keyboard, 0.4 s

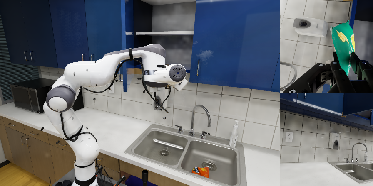R 147 209 998, 0 25 97, -7 -96 25, 26. Camera 837, 0 29 96, 100 0 0

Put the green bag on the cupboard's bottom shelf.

> d41 r50 w60 k6 e9 j3 x1
